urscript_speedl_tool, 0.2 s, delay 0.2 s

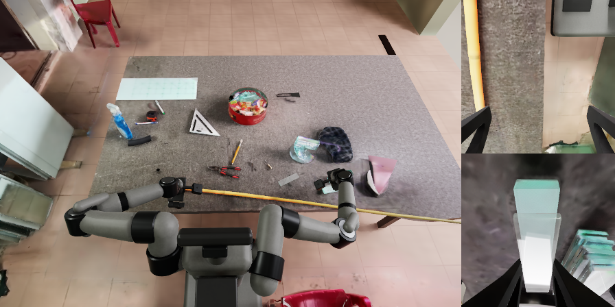R 548 1213 578, 31 95 6, -20 1 98, 27. L -222 1117 468, -1 100 -2, 2 -2 -100, 89. Camera 1256, 1 84 53, 100 -1 0

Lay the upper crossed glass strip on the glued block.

speedl(in_tool([0.003, 0.000, 0.011, 0.00, 0.00, 0.00]), a=5) # right
rq_move(255) # right
speedl(in_tool([0.000, 0.000, 0.000, 0.00, 0.00, 0.00]), a=5) # left
rq_move(3) # left
